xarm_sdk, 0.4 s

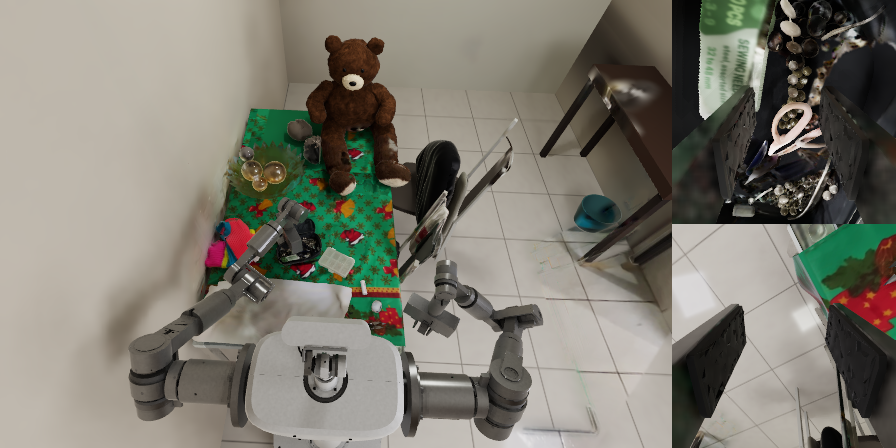R 277 -319 147, 1 0 -100, 50 87 0, 44. L 638 198 38, 0 0 -100, 86 51 0, 34. Camera -150 -16 1395, 57 2 -82, 5 -100 2
right.set_servo_cartesian([277.1, -319.2, 146.6, 179.8, 0.3, 150.0])
right.set_gripper_position(395)
left.set_servo_cartesian([638.1, 197.9, 37.7, -179.8, -0.2, 120.6])
left.set_gripper_position(311)

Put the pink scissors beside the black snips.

right.set_servo_cartesian([278.7, -317.8, 147.5, 179.5, 0.5, 150.1])
right.set_gripper_position(403)
left.set_servo_cartesian([639.9, 195.6, 31.8, -179.8, 0.1, 120.6])
left.set_gripper_position(308)
